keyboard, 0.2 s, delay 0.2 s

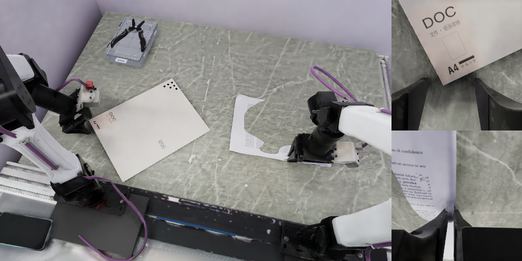R 289 702 282, 6 100 -2, -17 -1 -98, 9. L -338 694 400, 57 81 8, 15 -1 -99, 60. Camera 717, 0 88 47, 100 0 0

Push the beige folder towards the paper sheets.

R> d23 r8 k1 q5 x9 L> x1
